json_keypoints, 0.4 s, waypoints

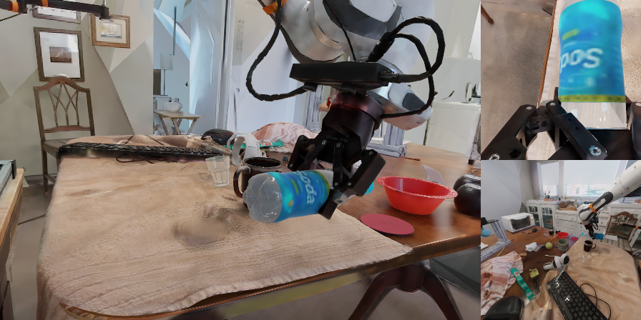R 504 -316 72, -52 -10 -85, -14 99 -2, 60. Camera 211 -660 232, 45 86 -23, 89 -45 7
{"arm": {"points": [566.3, -304.7, 173.2, 509.2, -355.6, 72.6, 497.9, -276.7, 70.6]}}

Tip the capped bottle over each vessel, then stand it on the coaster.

{"arm": {"points": [576.7, -273.0, 257.2, 517.9, -313.3, 158.7, 506.0, -275.6, 158.3]}}
